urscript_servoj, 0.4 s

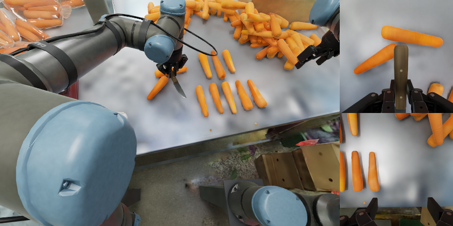R joints -104 -100 -96 -77 90 -24, 492 -561 218, -2 0 -100, 17 -99 0, 87. L joints -109 -113 -93 -66 89 -41, 533 -25 129, -1 -1 -100, 38 -92 0, 23. Camera 76 1 752, 39 -1 -92, -3 -100 0
servoj([-1.8151, -1.7488, -1.6746, -1.3398, 1.5664, -0.4137]) # right
rq_move(0) # right
servoj([-1.8970, -1.9699, -1.6261, -1.1561, 1.5594, -0.7235]) # left
rq_move(189) # left

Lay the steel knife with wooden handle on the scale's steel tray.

servoj([-1.7879, -1.8216, -1.6056, -1.3122, 1.5576, -0.9602]) # left
rq_move(255) # left
